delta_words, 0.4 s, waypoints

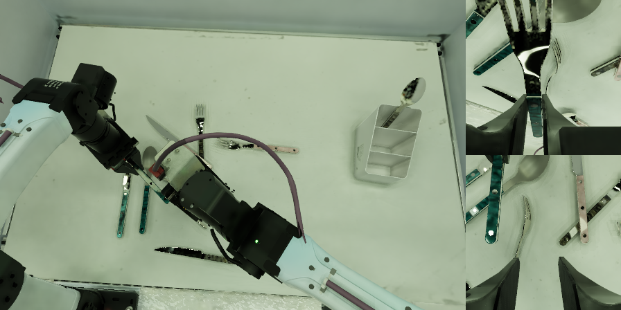R -90 595 109, -60 61 52, 65 -1 76, 35. L -220 640 161, 9 99 -7, 71 -1 70, 12. Camera 749, -1 96 28, 100 1 0

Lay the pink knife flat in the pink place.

R left 19 down 41 away 67 tipnear 2 ccw 2 tipright 2 open 1 L left 86 down 18 near 13 cw 18 tipleft 1 close 12
